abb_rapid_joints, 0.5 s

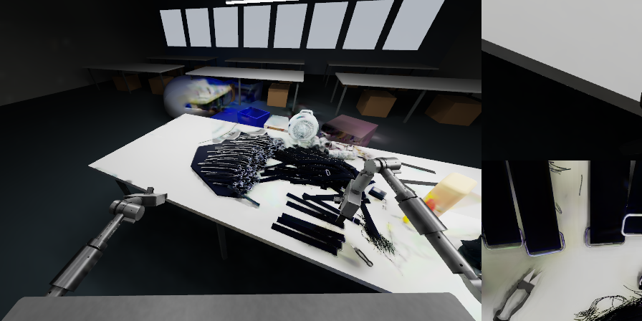R joints 114 -76 -80 -80 34 105 -50, 531 -474 129, 0 1 -100, 83 -55 -1, 78. L joints 76 110 -96 -84 8 45 -14, 670 444 108, 75 -1 -67, -1 -100 0, 78. Torso joints 312. Base. Camera 79 -2 801, 79 -1 -61, -1 -100 0
T_ROB_R: MoveAbsJ [114.2,-76.3,-79.9,-79.8,34.3,104.7,-49.5], vmax, fine, tool0;
T_ROB_R: g_MoveTo 78.0;
T_ROB_L: MoveAbsJ [75.9,110.1,-96.4,-83.7,7.6,44.6,-14.3], vmax, fine, tool0;
T_ROB_L: g_MoveTo 77.9;
Set_torso [312.0];
Set_base [0.0,0.0,0.0];

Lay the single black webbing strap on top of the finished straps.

Set_base [24.7,0.4,1.4];
